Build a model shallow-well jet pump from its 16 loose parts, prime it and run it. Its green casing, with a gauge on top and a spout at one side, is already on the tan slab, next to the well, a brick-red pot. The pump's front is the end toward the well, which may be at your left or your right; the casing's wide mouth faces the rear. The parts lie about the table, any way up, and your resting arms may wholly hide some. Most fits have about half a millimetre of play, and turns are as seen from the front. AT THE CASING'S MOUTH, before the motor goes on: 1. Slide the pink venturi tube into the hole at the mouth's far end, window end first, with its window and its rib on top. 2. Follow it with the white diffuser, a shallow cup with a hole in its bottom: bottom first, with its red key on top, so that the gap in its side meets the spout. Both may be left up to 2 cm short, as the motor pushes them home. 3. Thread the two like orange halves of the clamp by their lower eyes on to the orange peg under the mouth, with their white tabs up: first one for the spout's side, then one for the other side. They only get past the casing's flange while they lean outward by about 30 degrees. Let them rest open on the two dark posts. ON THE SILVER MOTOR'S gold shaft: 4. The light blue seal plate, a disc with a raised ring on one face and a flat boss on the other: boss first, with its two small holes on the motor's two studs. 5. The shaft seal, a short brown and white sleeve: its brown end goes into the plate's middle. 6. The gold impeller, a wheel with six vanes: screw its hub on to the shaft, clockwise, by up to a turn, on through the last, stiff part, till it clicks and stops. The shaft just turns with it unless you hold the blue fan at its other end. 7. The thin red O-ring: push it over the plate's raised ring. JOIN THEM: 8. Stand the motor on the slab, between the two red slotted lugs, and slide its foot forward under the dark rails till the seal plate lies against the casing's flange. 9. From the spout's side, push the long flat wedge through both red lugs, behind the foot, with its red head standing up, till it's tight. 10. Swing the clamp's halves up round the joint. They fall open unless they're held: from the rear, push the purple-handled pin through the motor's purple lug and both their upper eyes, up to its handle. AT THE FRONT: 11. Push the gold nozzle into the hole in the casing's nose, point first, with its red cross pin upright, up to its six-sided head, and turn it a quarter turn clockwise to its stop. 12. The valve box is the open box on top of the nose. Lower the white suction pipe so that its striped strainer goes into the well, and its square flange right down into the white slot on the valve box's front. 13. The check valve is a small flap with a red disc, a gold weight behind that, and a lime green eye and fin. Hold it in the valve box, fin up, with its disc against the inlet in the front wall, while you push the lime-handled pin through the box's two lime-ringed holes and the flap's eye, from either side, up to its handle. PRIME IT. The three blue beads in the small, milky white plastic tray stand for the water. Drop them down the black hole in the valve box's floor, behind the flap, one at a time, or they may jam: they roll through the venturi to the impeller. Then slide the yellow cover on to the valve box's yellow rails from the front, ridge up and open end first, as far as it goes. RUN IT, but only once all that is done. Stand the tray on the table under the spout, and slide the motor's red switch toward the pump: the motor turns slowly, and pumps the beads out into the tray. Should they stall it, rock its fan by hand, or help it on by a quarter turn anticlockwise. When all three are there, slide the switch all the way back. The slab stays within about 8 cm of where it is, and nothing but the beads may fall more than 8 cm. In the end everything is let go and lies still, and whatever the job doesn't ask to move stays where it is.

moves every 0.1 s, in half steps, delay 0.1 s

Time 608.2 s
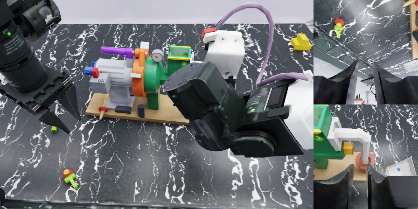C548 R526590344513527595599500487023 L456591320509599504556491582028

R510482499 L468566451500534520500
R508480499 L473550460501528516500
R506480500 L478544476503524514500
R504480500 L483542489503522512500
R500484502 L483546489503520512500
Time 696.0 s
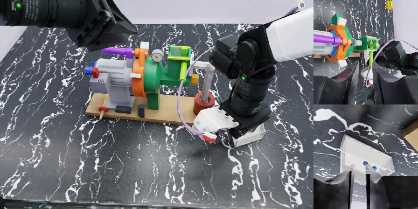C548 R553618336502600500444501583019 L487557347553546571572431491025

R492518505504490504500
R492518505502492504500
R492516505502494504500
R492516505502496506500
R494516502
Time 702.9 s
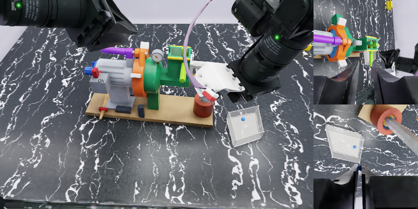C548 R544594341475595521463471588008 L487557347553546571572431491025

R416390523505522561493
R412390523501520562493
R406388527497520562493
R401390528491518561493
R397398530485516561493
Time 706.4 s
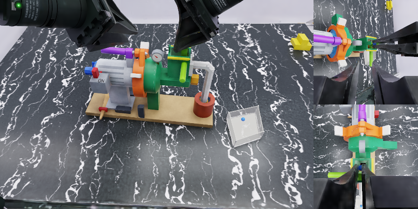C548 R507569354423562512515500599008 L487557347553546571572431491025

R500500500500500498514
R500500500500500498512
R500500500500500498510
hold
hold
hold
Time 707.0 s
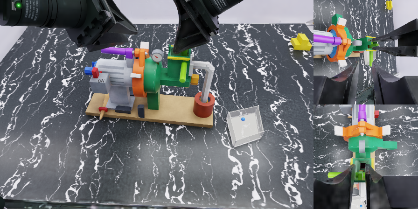C548 R507569354423562512515500599019 L487557347553546571572431491025

hold
hold
hold
hold
hold
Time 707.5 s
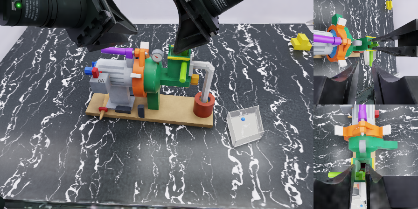C548 R507569353423562512515500599019 L487557347553546571572431491025

R502498504
R502498504
R500500504
hold
hold
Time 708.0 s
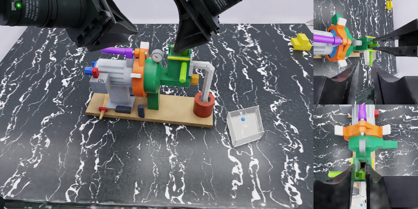C548 R507569354423563512515500599019 L487557347553546571572431491025

R502474502500502500500
R502446502
R514418499498518500500
R526414496492532497500
R547458486485544493500
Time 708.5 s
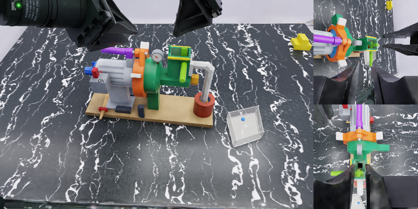C548 R508558355423561518519496598019 L487557347553546571572431491025

R564482479481552492500
R576510478485556493500
R584536481484560495500
R585568489485560493500
R578576500486560495500
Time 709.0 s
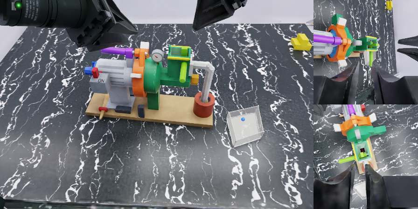C548 R520557350434567533546501589019 L487557347553546571572431491025

R558562509492548497500
R553560512496544500500
R553560512500544500500
R554562508500542500500
R556566508500542500500
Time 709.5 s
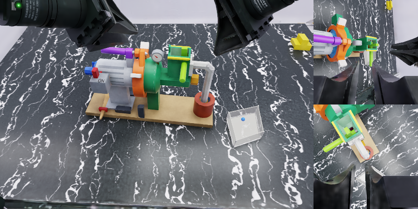C548 R531570348447573544566503575019 L487557347553546571572431491025

R555568510502542500500
R553570510502542500500
R554576508500544500500
R553576510502544500500
R553580510502544500500
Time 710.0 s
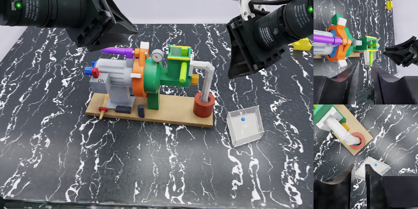C548 R540583347460575552581502559019 L487557347553546571572431491025

R553584510502544500500
R551584512502544500500
R547578512504542500500
R537558513506534500500
R529550514506530502500
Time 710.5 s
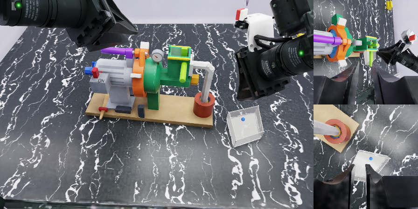C548 R548599345473578556591501542019 L487557347553546571572431491025

R521546514506526502500
R519550510504526502500
R520554506502524500500
R516550503500520500500
R514544503500518500500
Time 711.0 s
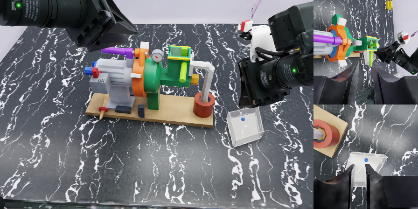C548 R551604347479577560595500532019 L487557347553546571572431491025

R512540501500516500500
R512540501500516500500
R512542497498514500500
R512540497498514500500
R510534495498512500500
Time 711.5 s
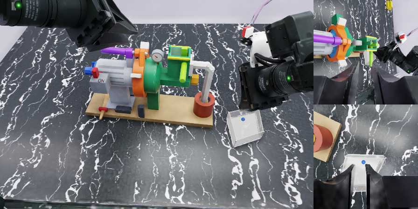C548 R552607348483577561596500527019 L487557347553546571572431491025

R508528495500510500500
R508526495500508500500
R506526494498508500500
R507524492498506500500
R507524492498506500500
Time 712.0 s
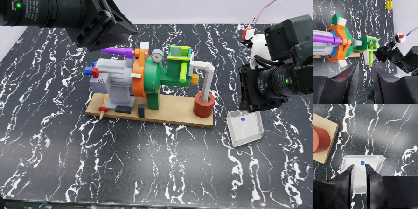C548 R552609348484577562597500525019 L487557347553546571572431491025

R507522492
R504514496
hold
hold
hold
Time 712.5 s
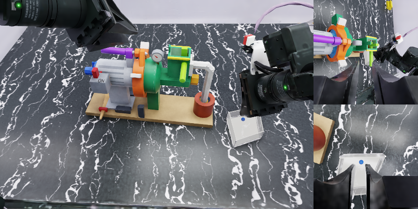C548 R553611347486577562597500523019 L487557347553546571572431491025

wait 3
R500510498
R500520500
R498528500
R498526504
R498518506
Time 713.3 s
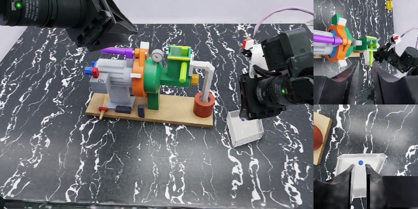C548 R554615346486578561597500523019 L487557347553546571572431491025

R495512510
R495512510
R495514508
R498512506
R498504506
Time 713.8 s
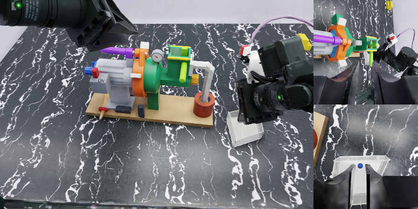C548 R553619347486578561597500523019 L487557347553546571572431491025

R498498506
R498498504
hold
R498500502500500500481
R498500500500500500481
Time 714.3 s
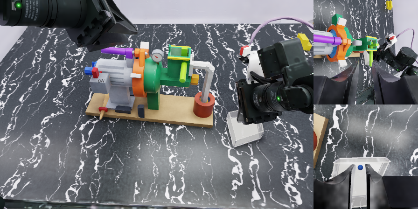C548 R553619348486577562597500523012 L487557347553546571572431491025

R498500500500500500489
R498500500500500500493
R498500500500500500493
R498500500500500500493
R500486500
R502470500
R502456500
R504442500
R501442508
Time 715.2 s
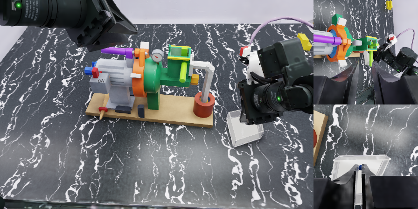C548 R554617346486578561597499523008 L487557347553546571572431491025

R499452510
R500470506
R502478504
R501476508
R499474510
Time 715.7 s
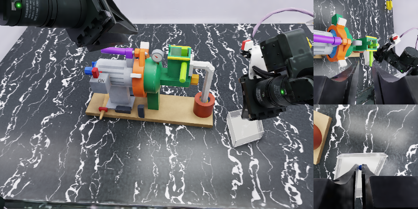C548 R554615346487579560597499523008 L487557347553546571572431491025

R497474512
R497478510
R498488506
hold
hold
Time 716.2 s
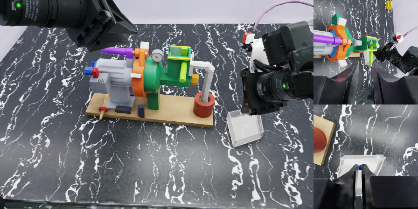C548 R553611348486577562597499523008 L487557347553546571572431491025

hold
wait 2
R488458503502486502493
R476412504504470502493
R454374504508454505493
R438360501508446505493
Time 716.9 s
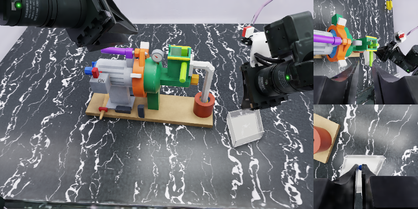C548 R550600350479575563595501531008 L487557347553546571572431491025

R429376488502442502493
R423398480496440500493
R420414478494438500493
R414424477492436499493
R411432481492436499493
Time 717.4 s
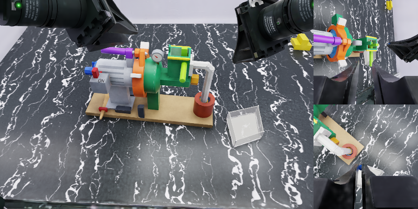C548 R538572354457568560581500559008 L487557347553546571572431491025

R409434481494436500493
R409440483496436500493
R411446483496436500493
R413462483496436502493
R413474483496436502493
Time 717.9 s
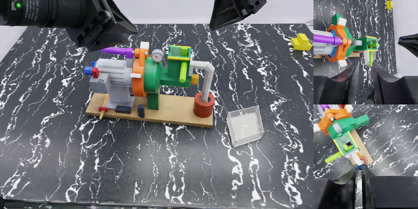C548 R522555356438565544557499582008 L487557347553546571572431491025

R417500481498436502493
R419516482498436502493
R435546479498444502493
R451560480498454504493
R463566481498462504493
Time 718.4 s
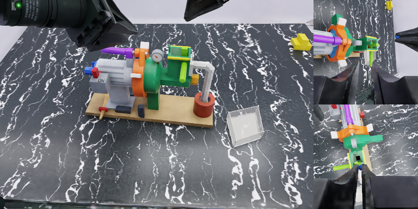C548 R511555356427564524530498596008 L487557347553546571572431491025

R469566484498468504493
R473560488498474504493
R475556492498480504493
R479554490496486502493
R481550490496488502493
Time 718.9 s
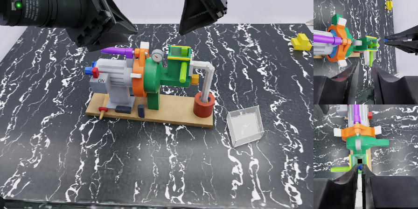C548 R510561355424563517519497598008 L487557347553546571572431491025

R481550490494490502493
R481548488494490502493
R483548489494492502493
R483544487494492502493
R483538487494492502493
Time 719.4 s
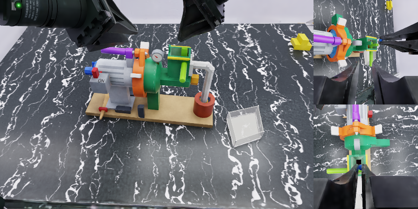C548 R509565356424563517519497598008 L487557347553546571572431491025

R483530487494492502493
R483528487494492502493
R483528485494492502493
R483528485494492502493
R487526485494492502493
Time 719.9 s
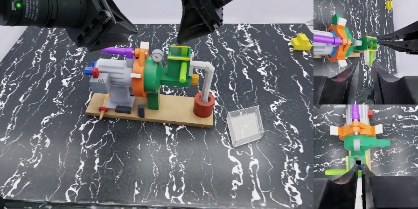C548 R508567355424563516517497598008 L487557347553546571572431491025

R491518491494494502493
R496510498
R498504500
hold
hold
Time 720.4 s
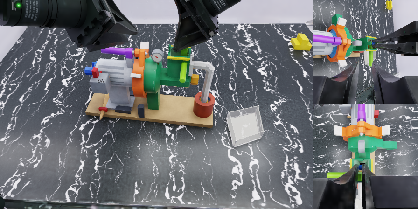C548 R507569354423562512515500599008 L487557347553546571572431491025

hold
R502498500500502500514
R502498500500502500512
R502498500500500500510
hold
hold
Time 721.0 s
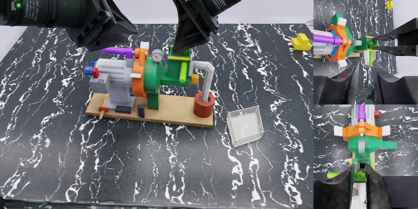C548 R507569354423562512515500599019 L487557347553546571572431491025

hold
hold
hold
hold
hold
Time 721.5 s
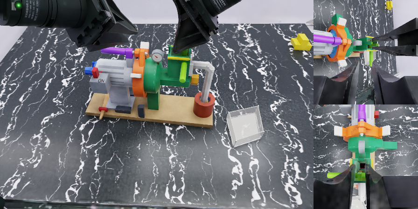C548 R507569354423562512515500599019 L487557347553546571572431491025

hold
hold
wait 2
R506500500
R512500503500502500500
R512498501
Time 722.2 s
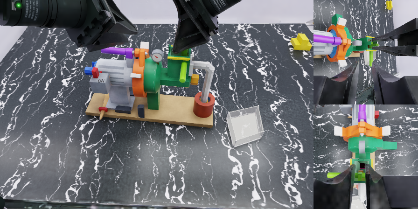C548 R507569354422562511514500599019 L487557347553546571572431491025

R514500501
R518500501
R522500500
R522500498
R518500495
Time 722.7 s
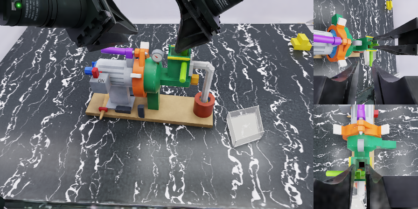C548 R508569355422562512514499599019 L487557347553546571572431491025

R514500495
R512498495
R512500495
R510498495
R510498495
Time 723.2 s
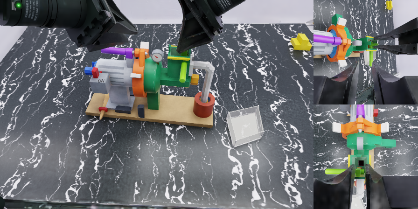C548 R509570355422562511514500599019 L487557347553546571572431491025

R508498495
R506496494
R504494496
R502494498
hold
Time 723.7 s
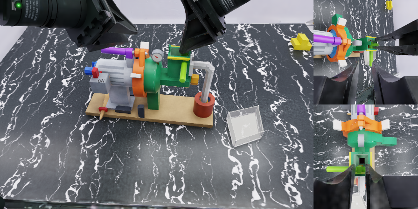C548 R510569354422562512515500599019 L487557347553546571572431491025

hold
hold
hold
R498502502500500498489
R498502502500500498489
R498502502500500498493
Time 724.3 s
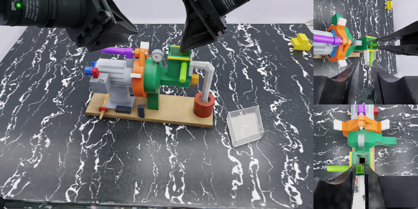C548 R511569354423562512515500599007 L487557347553546571572431491025

hold
hold
hold
R498500502500500500525
R500502502500500500525
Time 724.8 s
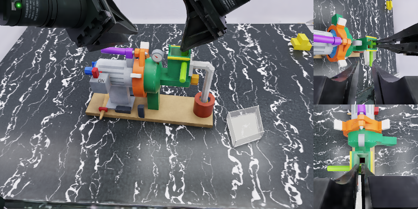C548 R511569354423562512515500599013 L487557347553546571572431491025

R500482502502500500518
R500462502
R511448511502512500500
R522440522504524502500
R549466534500536502500
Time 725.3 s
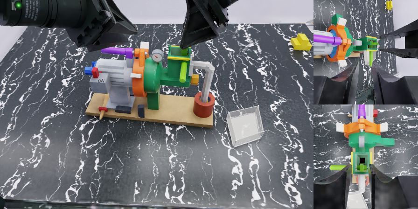C548 R511564354422562513516498599032 L487557347553546571572431491025

R575482544500546502500
R579484546504544502500
R580496548504542502500
R576504552506538504500
R582514559506540504500
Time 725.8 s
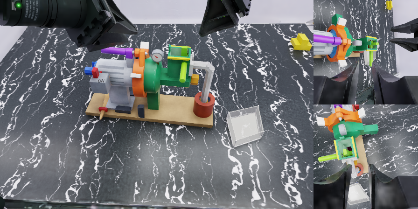C548 R524563361428562530538499593032 L487557347553546571572431491025

R564510547506532502500
R562506547508530503505
R562502549510528503505
R576508554510532505500
R565508545508528503500
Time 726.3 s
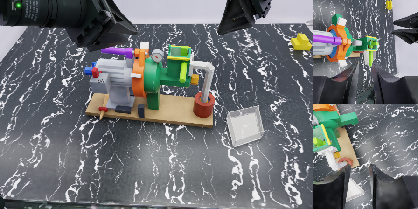C548 R537567370434562542553500585036 L487557347553546571572431491025

R564510547508528503500
R564512549508528503500
R578520556508532503500
R566520549506528502500
R564526551504528502500
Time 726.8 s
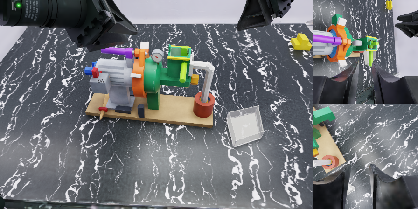C548 R548568376440560553565498576036 L487557347553546571572431491025

R566532553504528502500
R579540560502532502500
R568538550500528502500
R568536552502528502505
R568534554504528502505
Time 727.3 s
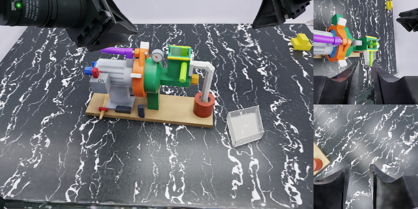C548 R560573384448559562575497566037 L487557347553546571572431491025

R580538558504532502500
R568536550502528502500
R570538550502528502500
R570534552504528502500
R582536559506532502500
